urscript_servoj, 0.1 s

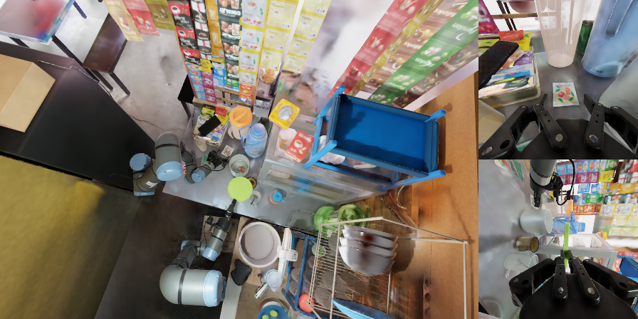R joints -29 -105 -152 66 70 -87, 422 -89 256, 75 64 -17, 13 11 99, 10. L joints -106 -128 -138 42 125 -30, 504 265 41, 72 40 -57, 48 -88 0, 77. Camera 397 -198 1496, 12 25 -96, 90 -43 0
servoj([-0.5028, -1.8362, -2.6501, 1.1545, 1.2141, -1.5171]) # right
rq_move(225) # right
servoj([-1.8417, -2.2295, -2.4040, 0.7290, 2.1882, -0.5205]) # left
rq_move(31) # left

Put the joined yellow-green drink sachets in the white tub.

rq_move(255) # right
servoj([-1.8255, -2.3105, -2.3620, 0.7784, 2.1905, -0.5065]) # left
